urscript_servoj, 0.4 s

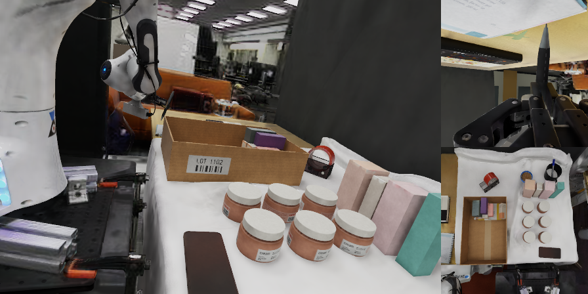R joints 64 52 12 -94 -133 135 144, 296 742 115, 68 61 -41, -67 74 -1, 12. Camera 183 -450 347, 31 90 -31, 95 -27 19
servoj([1.1220, 0.9131, 0.2038, -1.6372, -2.3177, 2.3576, 2.5061])
rq_move(220)

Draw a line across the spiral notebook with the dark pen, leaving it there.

servoj([1.1226, 1.0225, 0.2028, -1.5463, -2.3485, 2.3473, 2.5197])
rq_move(254)
